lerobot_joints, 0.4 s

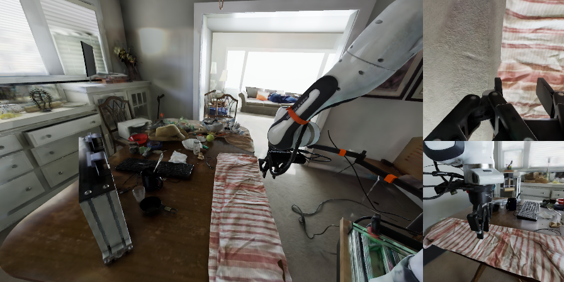R joints -20 14 -9 -141 5 156 19, 415 -242 128, -1 -1 -100, 80 60 -1, 45. Camera 300 412 588, 54 -72 -44, -78 -63 7
{"j1.pos": -19.9, "j2.pos": 14.2, "j3.pos": -9.2, "j4.pos": -141.1, "j5.pos": 5.0, "j6.pos": 156.4, "j7.pos": 19.0, "grip.pos": 51}

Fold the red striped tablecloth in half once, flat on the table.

{"j1.pos": -23.0, "j2.pos": 24.6, "j3.pos": -7.4, "j4.pos": -135.1, "j5.pos": 10.4, "j6.pos": 160.4, "j7.pos": 17.7, "grip.pos": 51}
